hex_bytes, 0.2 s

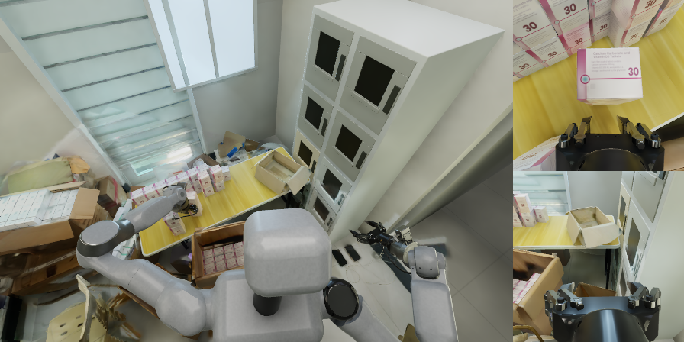R 432 948 453, -37 60 71, 88 0 47, 88. L -379 1125 623, 0 97 25, 100 0 2, 41. Camera 1212, -1 77 63, 100 2 0

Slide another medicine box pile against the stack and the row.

8008008008008008000007F980880F8008008008BE
